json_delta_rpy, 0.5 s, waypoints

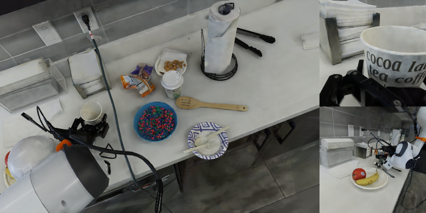R 646 120 61, 90 -40 -15, -40 -92 0, 81. Camera 95 -143 954, 50 0 -87, -21 -97 -12

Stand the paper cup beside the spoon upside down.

{"arm": {"position": {"x": -2.5, "y": -1.1, "z": 0.8}, "rotation": {"roll": 0.1, "pitch": 0.6, "yaw": 0.0}}}
